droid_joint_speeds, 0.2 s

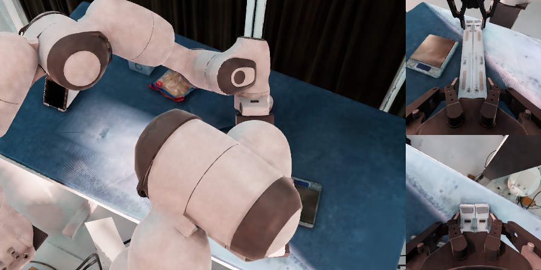R joints -16 3 6 -172 -4 176 97, 295 -296 15, 0 0 -100, -53 85 0, 56. L joints -10 53 -27 -86 -15 116 81, 477 -183 32, -53 -34 -78, -53 85 -1, 57. Camera -158 -399 1193, 47 27 -84, 50 -86 0

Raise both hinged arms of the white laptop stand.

[0.00, 0.00, 0.00, 0.00, 0.00, 0.00, 0.00, 0.81, -0.19, -0.47, 0.12, -0.39, 0.12, 0.29, -0.19, 0.81]
